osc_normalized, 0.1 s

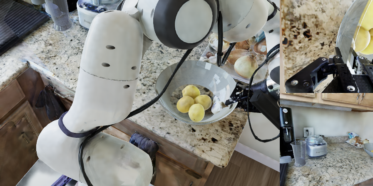R 470 -209 84, -4 57 -82, -4 82 57, 19. Camera -168 -206 846, 54 31 -78, 49 -87 0

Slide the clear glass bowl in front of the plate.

[0.001, -0.015, 0.015, -0.006, -0.004, -0.001, -0.35]
